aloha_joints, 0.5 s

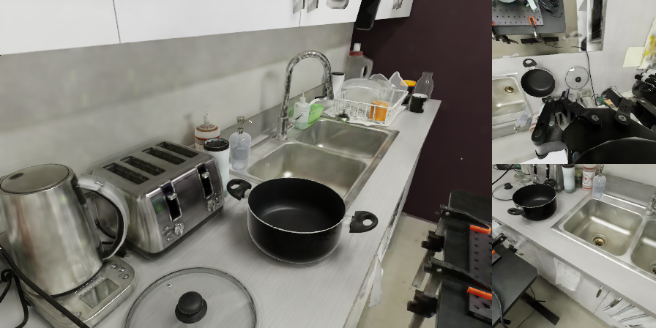R joints 10 -29 12 -132 18 113 22, 387 229 524, 7 25 -97, 10 96 26, 88. Camera 275 620 537, 48 -75 -46, -84 -55 2
[0.182, -0.512, 0.211, -2.310, 0.322, 1.967, 0.379, 1.00]

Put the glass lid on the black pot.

[0.171, -0.381, 0.268, -2.315, 0.288, 2.088, 0.410, 1.00]
